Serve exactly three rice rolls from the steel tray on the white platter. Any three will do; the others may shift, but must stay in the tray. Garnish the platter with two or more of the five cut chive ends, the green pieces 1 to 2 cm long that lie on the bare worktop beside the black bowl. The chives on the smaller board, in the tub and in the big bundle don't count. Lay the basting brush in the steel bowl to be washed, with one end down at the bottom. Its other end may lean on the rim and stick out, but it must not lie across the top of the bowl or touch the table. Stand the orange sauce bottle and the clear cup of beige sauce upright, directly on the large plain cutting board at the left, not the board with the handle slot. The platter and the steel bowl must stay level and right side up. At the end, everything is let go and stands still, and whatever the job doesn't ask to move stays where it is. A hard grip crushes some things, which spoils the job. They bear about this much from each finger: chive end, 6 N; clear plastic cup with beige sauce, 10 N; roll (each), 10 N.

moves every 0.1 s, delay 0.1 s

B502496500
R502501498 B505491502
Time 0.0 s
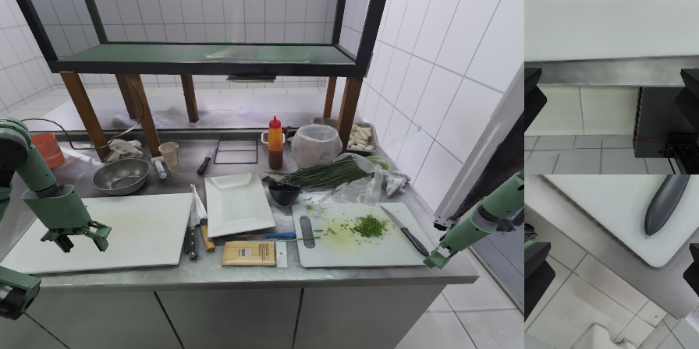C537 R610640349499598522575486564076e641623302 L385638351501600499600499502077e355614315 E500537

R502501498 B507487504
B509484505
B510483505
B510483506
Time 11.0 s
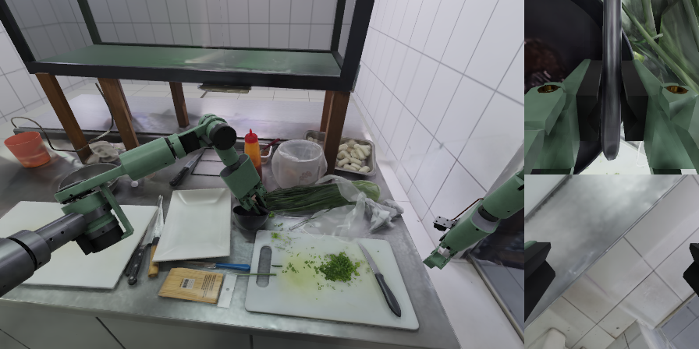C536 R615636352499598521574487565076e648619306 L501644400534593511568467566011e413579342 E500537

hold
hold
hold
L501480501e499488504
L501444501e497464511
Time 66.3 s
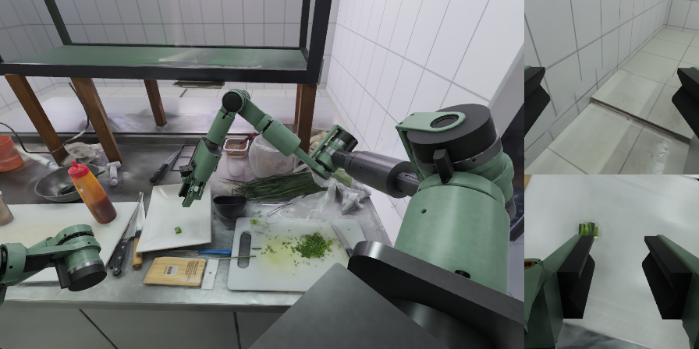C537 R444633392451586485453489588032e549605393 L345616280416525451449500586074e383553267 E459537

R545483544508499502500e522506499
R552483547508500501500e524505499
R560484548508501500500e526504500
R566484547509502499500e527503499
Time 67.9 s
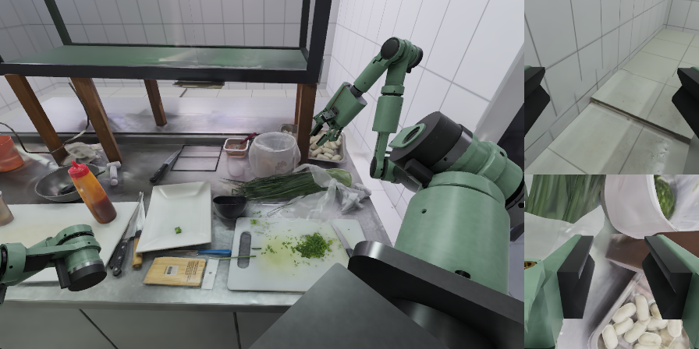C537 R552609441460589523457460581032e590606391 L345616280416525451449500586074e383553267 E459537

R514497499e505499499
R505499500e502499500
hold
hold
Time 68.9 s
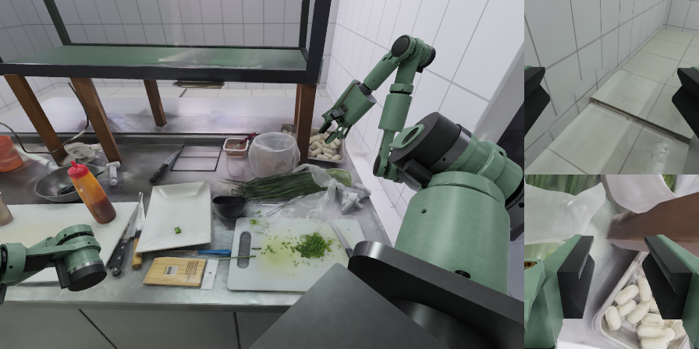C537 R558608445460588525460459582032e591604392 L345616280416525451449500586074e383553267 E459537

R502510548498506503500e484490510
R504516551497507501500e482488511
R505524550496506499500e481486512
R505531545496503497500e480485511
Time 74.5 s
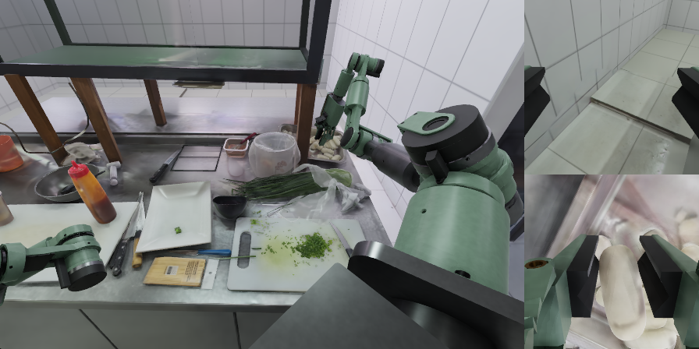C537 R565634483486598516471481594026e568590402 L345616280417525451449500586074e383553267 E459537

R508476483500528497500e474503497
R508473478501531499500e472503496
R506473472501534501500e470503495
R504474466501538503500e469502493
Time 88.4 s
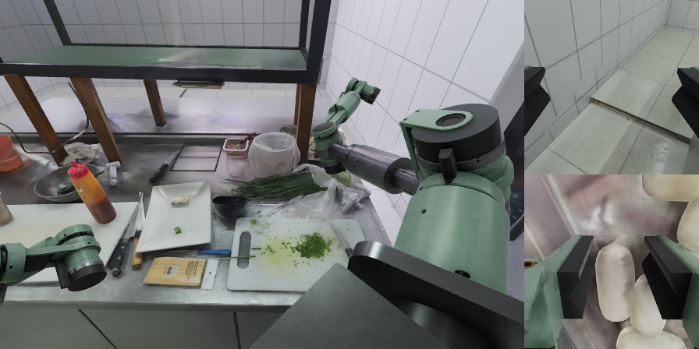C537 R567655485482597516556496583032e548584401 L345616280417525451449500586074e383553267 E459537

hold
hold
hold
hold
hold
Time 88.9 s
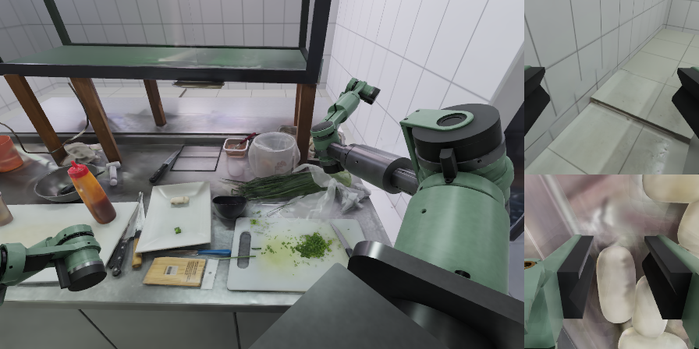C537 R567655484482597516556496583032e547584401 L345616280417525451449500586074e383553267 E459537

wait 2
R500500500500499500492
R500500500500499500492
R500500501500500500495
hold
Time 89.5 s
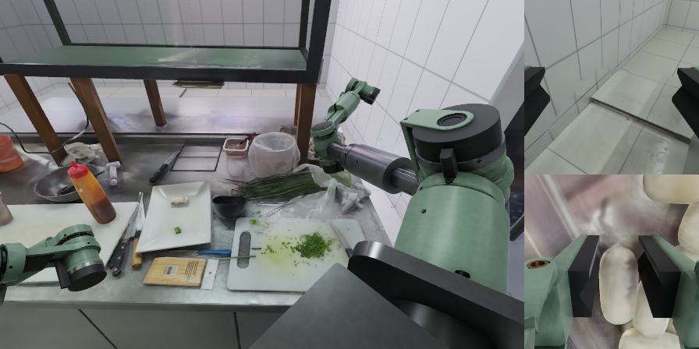C537 R567655484482597516556496583025e547584401 L345616280417525451449500586074e383553267 E459537

hold
hold
hold
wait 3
R500484496e495492501
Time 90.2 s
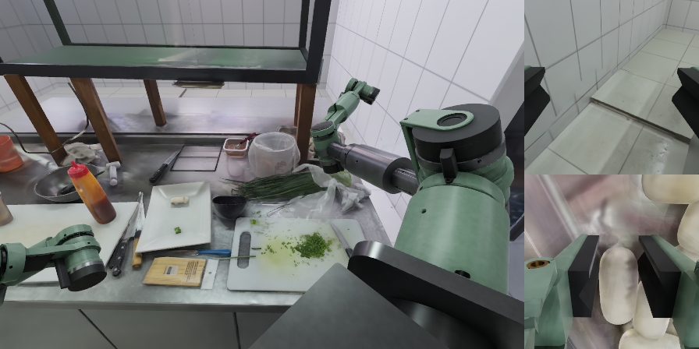C537 R567655484482597516555496583025e546583401 L345616280417525451449500586074e383553267 E459537

R500453487e484478503
R498448485e483476503
R497475493e492488501
R499495499
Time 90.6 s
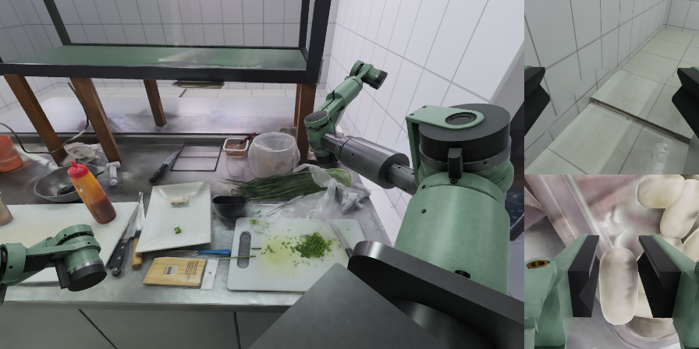C537 R567639481482597517556496583025e542577402 L345616280417525451449500586074e383553267 E459537

hold
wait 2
R501498497499501500500e500501500
R505492490498506499500e498504498
R509484481498512499500e493509495
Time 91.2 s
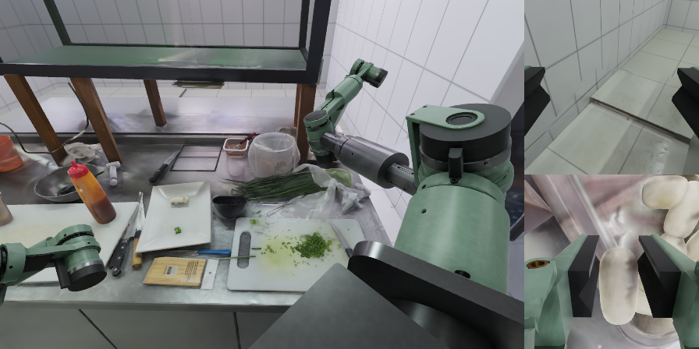C537 R567638479482597516557497582025e541577401 L345616280417525451449500586074e383553267 E459537

R510476473499516499500e491513493
R504469468500518498500e489517490
R495465465501518499500e489520489
R486463462503518500500e489521488
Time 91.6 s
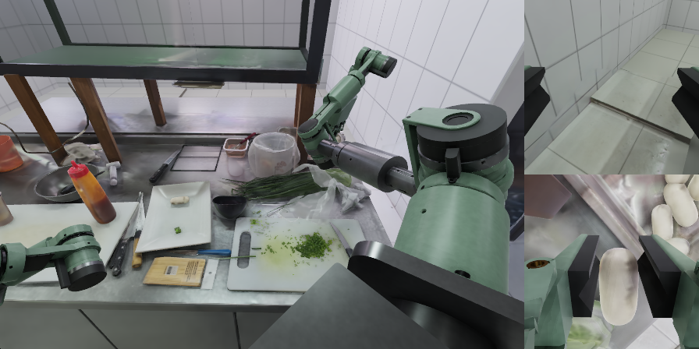C537 R570626466489598518576497565025e537583398 L345616280417525451449500586074e383553267 E459537

R478464461505517501500e489522487
R472469462506514502500e491521487
R470475464506510502500e492519488
R471482468505507502500e494516489
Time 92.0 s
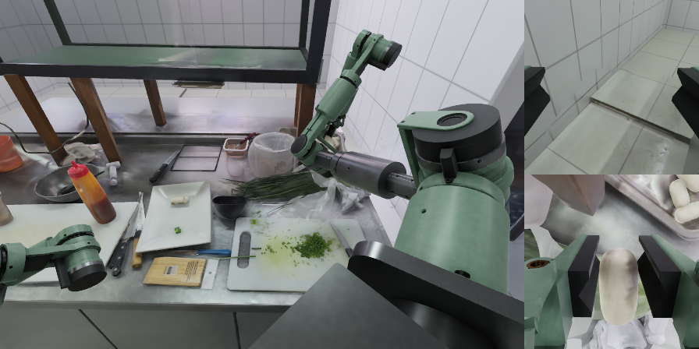C537 R561612449492596527590495544025e533591393 L345616280417525451449500586074e383553267 E459537

R476489475504505502500e496513491
R485494485503502501500e497508495
R494498494e499503498
hold
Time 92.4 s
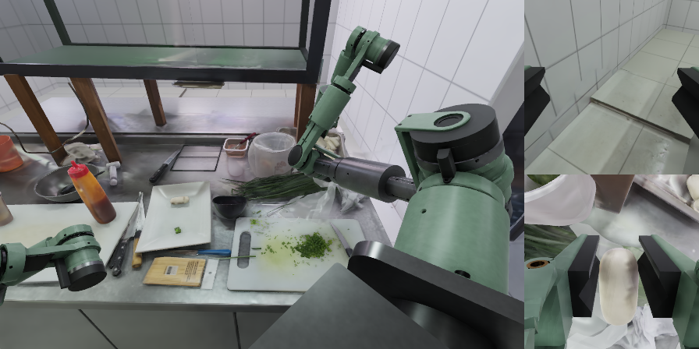C537 R552607440491594533592495538025e531596389 L345616280417525451449500586074e383553267 E459537

hold
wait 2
R494500503500498499500e498500499
R475500510501490496500e491502494
R447501517503481493500e482505487
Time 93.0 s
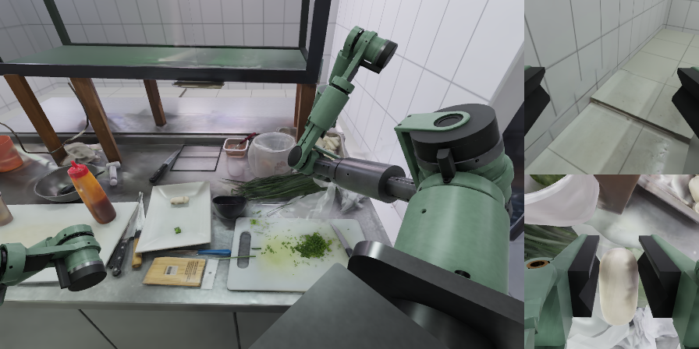C537 R550607441492594533591494541025e530597388 L345616280416525451449500586074e383553267 E459537

R418503518505473491500e474508480
R391508511506466490500e469509475
R369514496505462491500e467509470
R356521474503460494500e467508468
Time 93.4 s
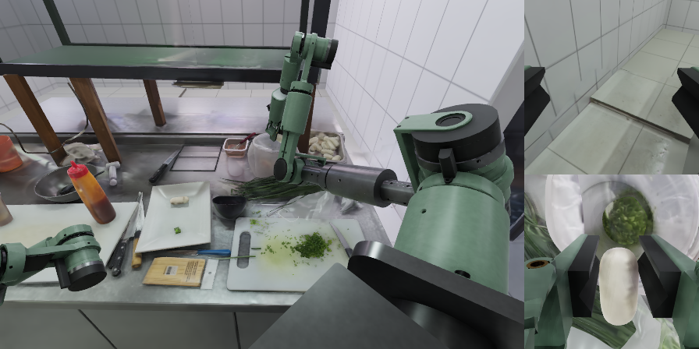C537 R509610446489593536563479574025e519600379 L345616280417525451449500586074e383553267 E459537

R354528451501461496500e468507466
R364534432499464497500e471507466
R384536421497469498500e476506468
R410534421496475499500e481504472
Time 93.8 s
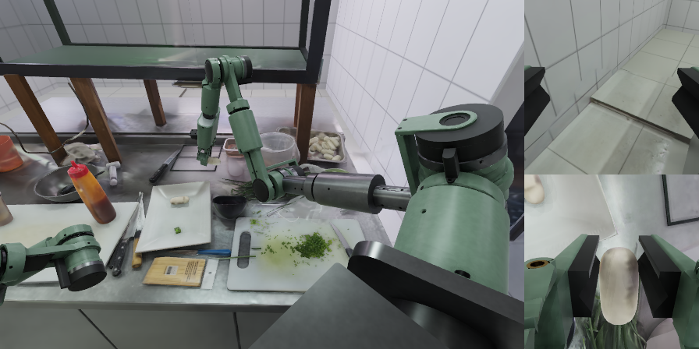C537 R449623423476593527513476596025e507603366 L345616279417525451449500586074e383553267 E459537

R438527435496482499500e486503479
R466516461498490499500e492501488
R488505486499496500500e497501495
R498501498
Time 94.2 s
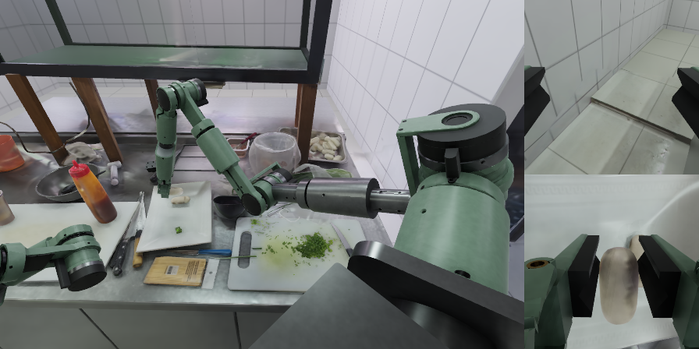C537 R426633399473595516490481598025e501604357 L345616280417525451449500586074e383553267 E459537

hold
hold
hold
R500521501e506512494
R502560501e517533484
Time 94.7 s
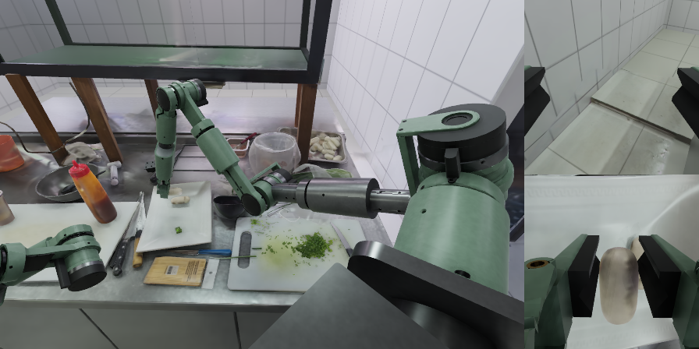C537 R425634400472595516490480598025e502605356 L345616280417525451449500586074e383553267 E459537

R506568499e520536481
R505535498e511518490
R501506499
hold
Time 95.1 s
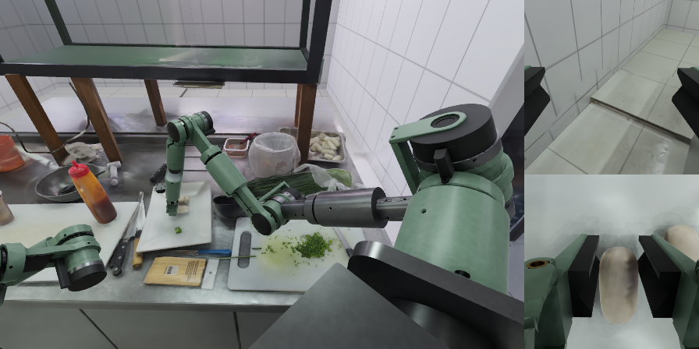C537 R427653400473595516490481598025e507615352 L345616280417525451449500586074e383553267 E459537

hold
hold
R500500500500501500508
R500500500500501500508
R500500500500500500506
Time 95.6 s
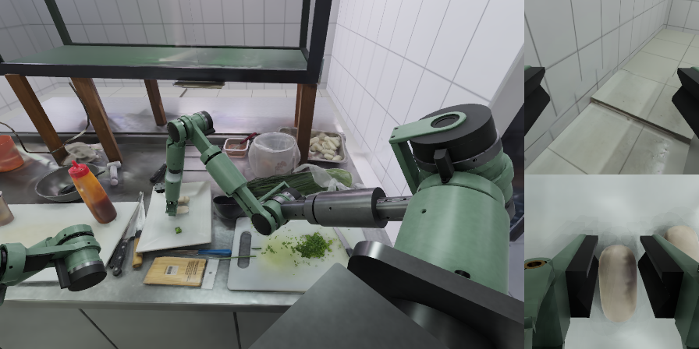C537 R427653400473595516490481598028e507615352 L345616280417525451449500586074e383553267 E459537

hold
hold
hold
R500494500
R500488500
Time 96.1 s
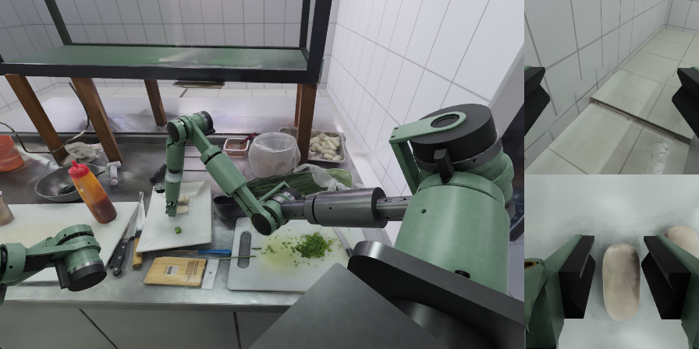C537 R427653400473595516490481598031e507615352 L345616280417525451449500586074e383553267 E459537

R500486500
R500486500
R499489500
R499489500500500500537
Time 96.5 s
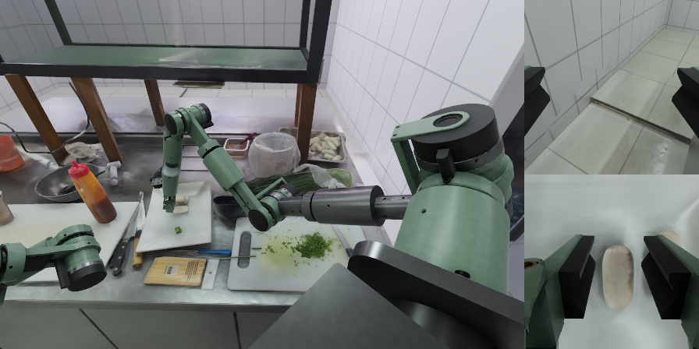C537 R427647399472595516490481598031e505612353 L345616280417525451449500586074e383553267 E459537

R500487500500500500537
R500486501500500500526
R500486500500500500508
R500488500
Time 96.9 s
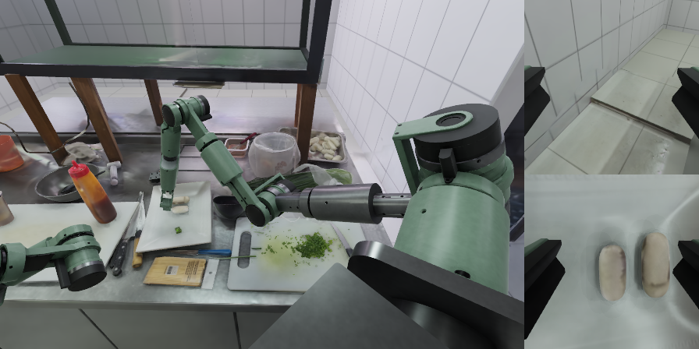C537 R426642399473595516490481598067e504610354 L345616280417525451449500586074e383553267 E459537

R500494500
hold
hold
hold
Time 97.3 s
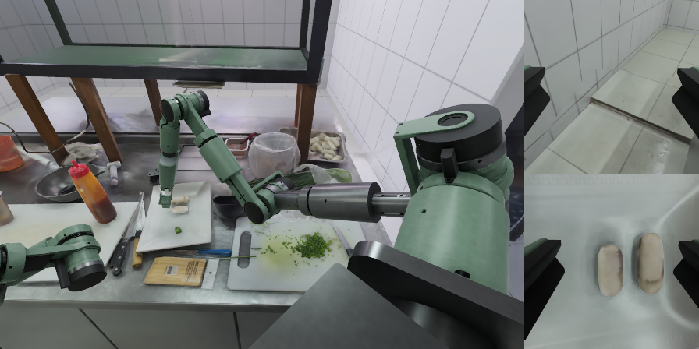C537 R426639399472595516490481598068e503608355 L345616280417525451449500586074e383553267 E459537

R508497510501502500500e502500502
R530487534503508499500e506500509
R561476561505516499500e512498519
R594468577505523499500e519498526
R624466578504529498500e524497532
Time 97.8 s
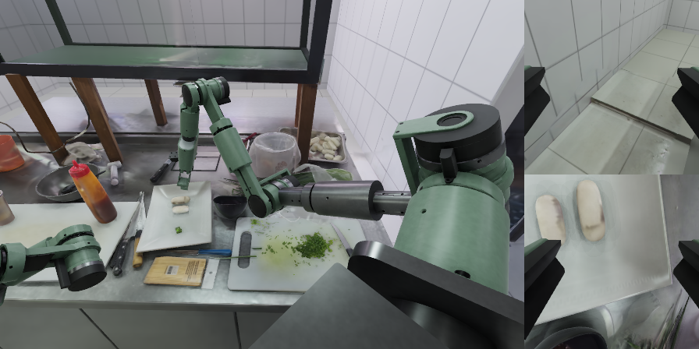C537 R446631418477594525506475597068e507607360 L345616280417525451449500586074e383553267 E459537

R645467566501535499500e529495535
R654472544499538501500e532494535
R648478518497539503500e533494532
R630486496495537506500e532493529
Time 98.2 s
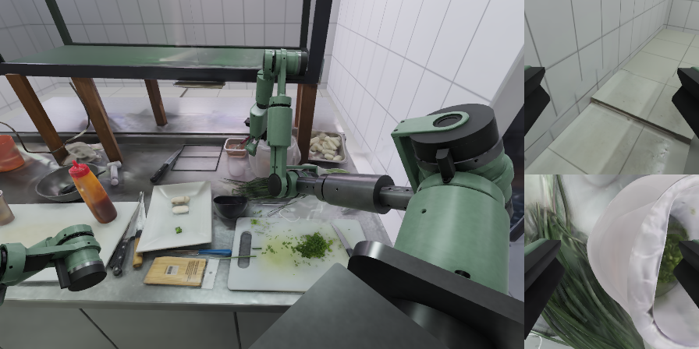C537 R508618443493594534554475580068e519605374 L345616280417525451449500586074e383553267 E459537

R603492483495531508500e528493524
R572496480496524507500e522494518
R539498486498514505500e514496510
R513499495499505502500e505498504
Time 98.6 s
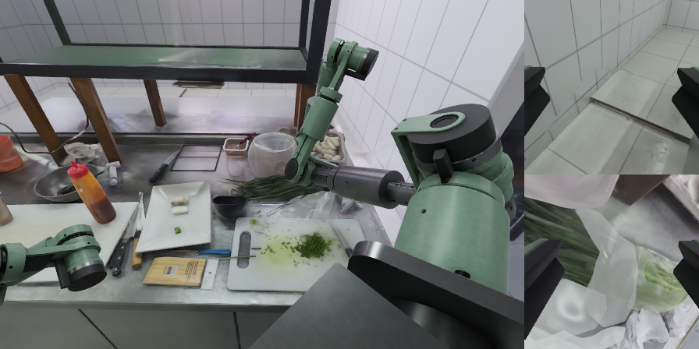C537 R549614438498595530584486552068e529603384 L345616280416525451449500586074e383553267 E459537

R502500499
hold
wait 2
R503500503e501499501
R511503511499504500500e503496504
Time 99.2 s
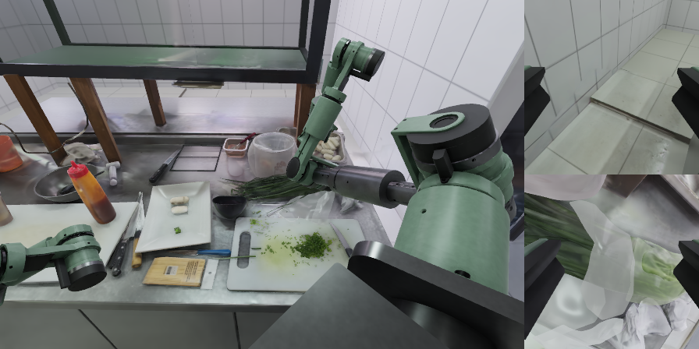C537 R550614437497596529585487550068e530602385 L345616280417525451449500586074e383553267 E459537

R521507521497508500500e506492508
R529510530496511501500e510488512
R534514536496513502500e513485515
R537519539495513502500e515483517
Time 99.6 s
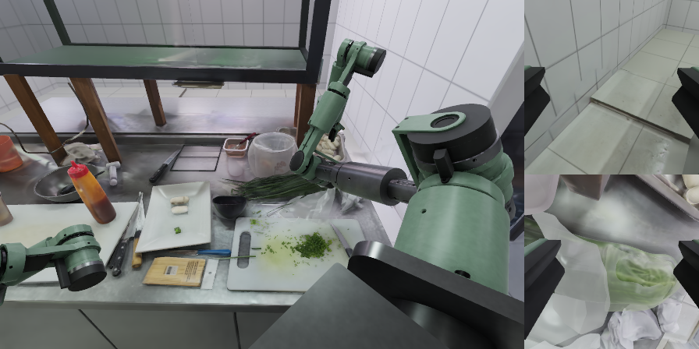C537 R560618448500597524592490539068e533599389 L345616280417525451449500586074e383553267 E459537

R537523540495512503500e517481517
R533526541497512504500e518480517
R527528541498511505500e519481516
R519528539498509506500e520480515
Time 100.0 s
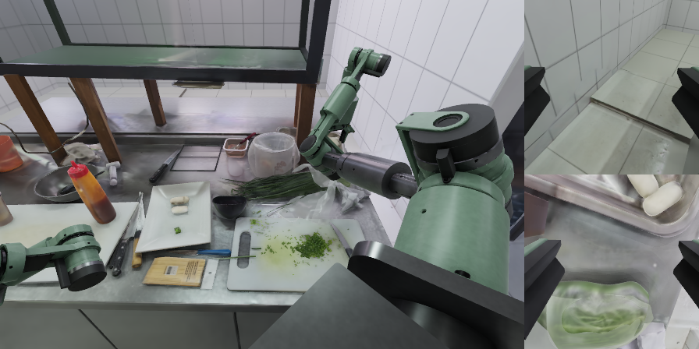C537 R575629465499598518598497521068e540591396 L345616280417525451449500586074e383553267 E459537

R512526536499508506500e519482513
R506522532500506505500e517485510
R502517527501504505500e514487508
R499511521501503504500e510490506
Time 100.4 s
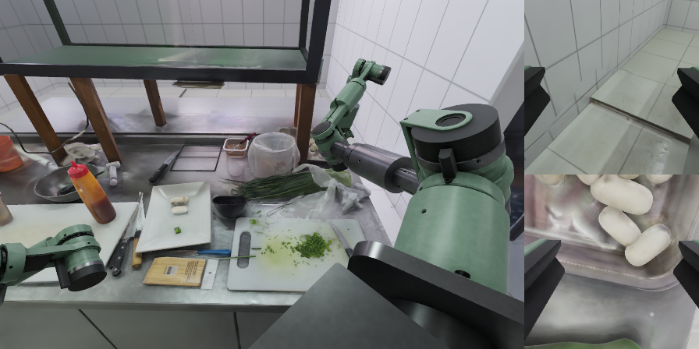C537 R579640480493598518599506509068e548584401 L345616280417525451449500586074e383553267 E459537

R498506512501502502500e506495503
R499502504e502499501
hold
hold
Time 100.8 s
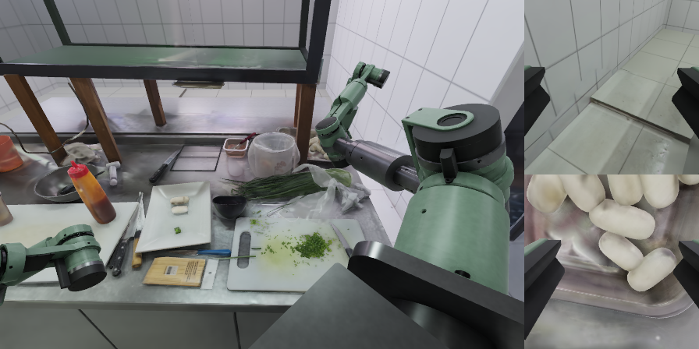C537 R579643485491598518599508507068e551582402 L345616280417525451449500586074e383553267 E459537

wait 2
R501510505e507503500
R502529513e517510500
R502531512500499500500e518510500
R502515505e509505500
R501503501
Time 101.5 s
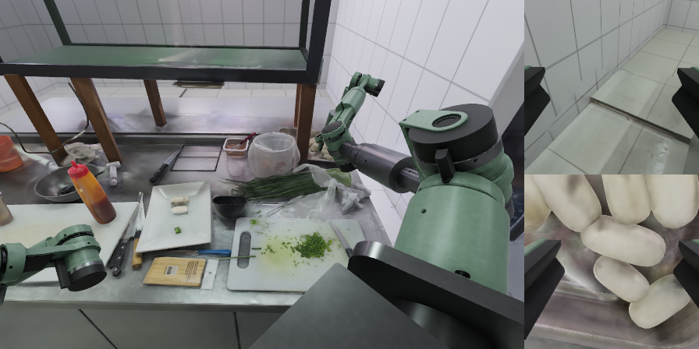C537 R578652489490598519599509508068e555585402 L345616280417525451449500586074e383553267 E459537

hold
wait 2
R500503501e503502500
R501509502e508507499
R503510502e509507498
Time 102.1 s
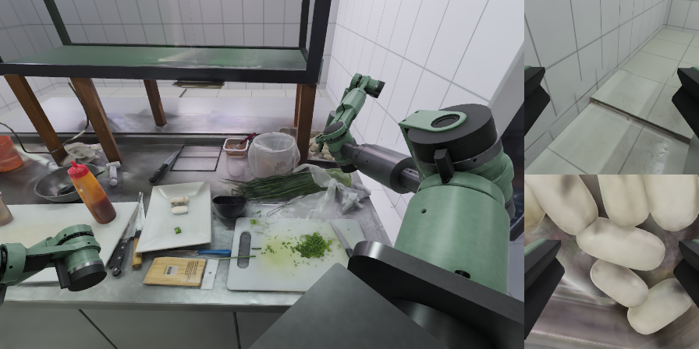C537 R579653489490598519599509508068e556586402 L345616280417525451449500586074e383553267 E459537

R502505500e505504499
hold
hold
hold
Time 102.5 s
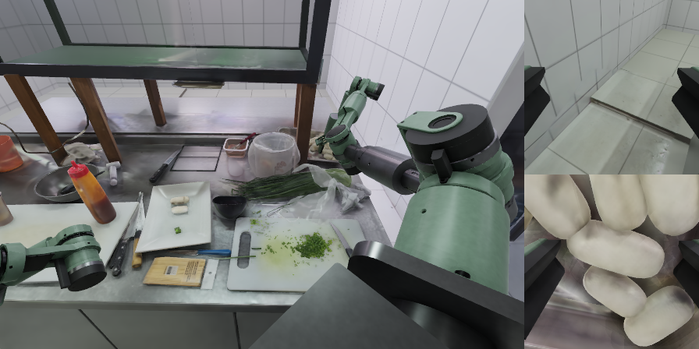C537 R579655489490598519599509508068e558588402 L345616280417525451449500586074e383553267 E459537

hold
R500500500500500500488
R500500500500500500488
R500500500500500500491
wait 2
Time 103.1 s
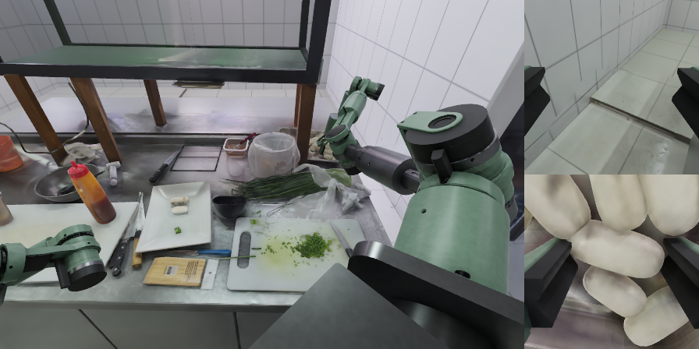C537 R579655489490598519599509508053e558588402 L345616280417525451449500586074e383553267 E459537

hold
hold
R500500500500500500494
R500500500500500500494
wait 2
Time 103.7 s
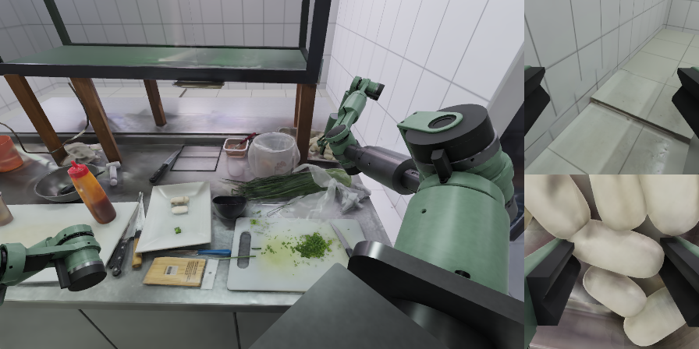C537 R579655489490598519599509508050e558588402 L345616280417525451449500586074e383553267 E459537

hold
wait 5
R504487494e499499500
R507461483e495498500
R505456481e495497501
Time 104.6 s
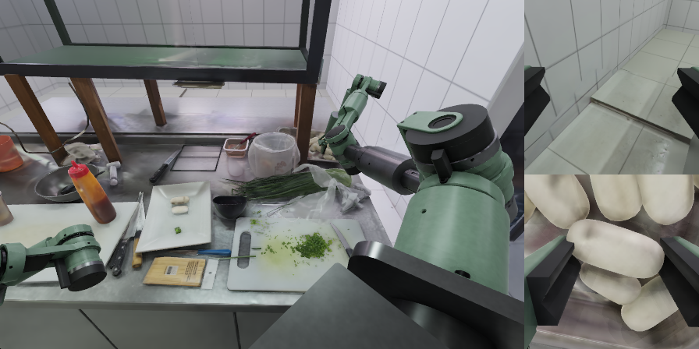C537 R581651487490598518599509508050e558588402 L345616280417525451449500586074e383553267 E459537

R501479491e498498501
R500496499
hold
hold
